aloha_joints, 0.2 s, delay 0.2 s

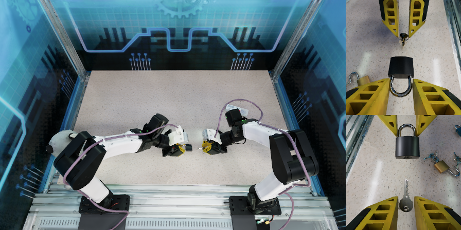R joints 14 92 45 -33 -49 -76, 229 -116 73, -9 76 -64, 100 9 -2, 16. L joints -41 91 44 -1 33 29, 222 -12 92, 5 -77 -64, -99 -10 3, 26. Camera -166 19 938, 55 1 -83, 1 -100 -1
[-0.722, 1.592, 0.769, -0.024, 0.570, 0.505, 0.28, 0.243, 1.598, 0.777, -0.578, -0.858, -1.325, 0.17]

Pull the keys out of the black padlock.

[-0.633, 1.597, 0.595, 0.175, 0.665, 0.553, 0.00, 0.366, 1.633, 0.731, -0.378, -0.788, -1.157, 0.13]
